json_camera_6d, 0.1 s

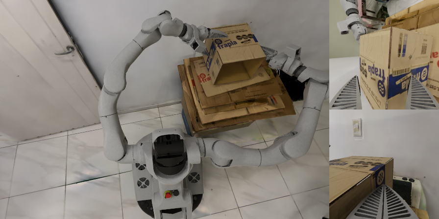R 523 -347 980, -51 -65 57, 85 -47 23, 0. L 278 -340 928, 82 6 57, -52 50 69, 120. Camera 1735, -1 -46 -89
{"right": {"position": [0.523, -0.347, 0.980], "rotation": [-0.118, -0.600, -0.791, 0.853, -0.469, 0.230], "gripper": 0.000}, "left": {"position": [0.278, -0.340, 0.928], "rotation": [0.245, 0.862, -0.444, -0.523, 0.503, 0.688], "gripper": 0.120}}

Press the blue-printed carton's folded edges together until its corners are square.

{"right": {"position": [0.515, -0.348, 0.973], "rotation": [-0.107, -0.595, -0.797, 0.849, -0.471, 0.237], "gripper": 0.000}, "left": {"position": [0.278, -0.340, 0.928], "rotation": [0.246, 0.862, -0.444, -0.522, 0.503, 0.688], "gripper": 0.120}}
